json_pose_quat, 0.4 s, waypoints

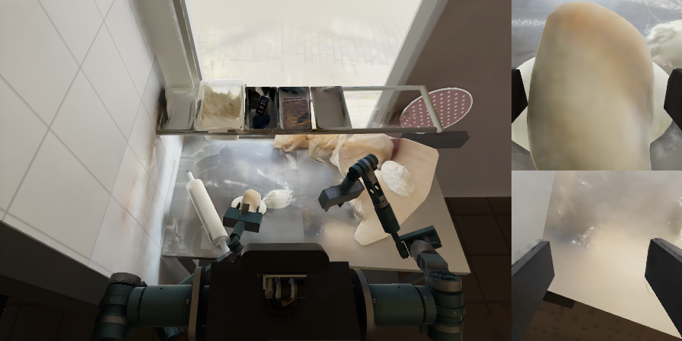R 419 -250 188, 4 7 -100, 33 -94 -5, 55. L 471 98 67, 77 -17 -61, -21 -98 0, 80. Camera -110 39 1322, 53 2 -85, 0 -100 -2
{"right": {"position": [0.419, -0.250, 0.188], "rotation": [0.029, -0.985, -0.167, -0.024], "gripper": 0.055}, "left": {"position": [0.471, 0.098, 0.067], "rotation": [0.047, 0.892, -0.096, 0.440], "gripper": 0.080}}

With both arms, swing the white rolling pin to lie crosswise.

{"right": {"position": [0.384, -0.140, 0.163], "rotation": [0.119, -0.978, -0.162, -0.054]}, "left": {"position": [0.486, 0.126, 0.128], "rotation": [0.042, 0.895, -0.091, 0.436]}}
